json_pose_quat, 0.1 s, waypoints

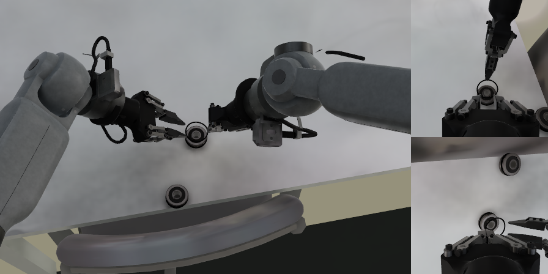R 544 -70 47, 21 37 -91, 7 92 39, 1. L 549 -16 61, -5 -67 -74, -100 8 0, 25. Camera 118 17 1083, 37 -7 -93, -18 -98 0
{"right": {"position": [0.544, -0.070, 0.047], "rotation": [0.096, 0.057, 0.975, 0.194], "gripper": 0.001}, "left": {"position": [0.549, -0.016, 0.061], "rotation": [0.262, 0.635, -0.685, 0.243], "gripper": 0.025}}

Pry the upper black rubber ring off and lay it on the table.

{"right": {"position": [0.566, -0.114, 0.047], "rotation": [0.079, 0.054, 0.967, 0.235], "gripper": 0.000}, "left": {"rotation": [0.262, 0.635, -0.683, 0.247]}}
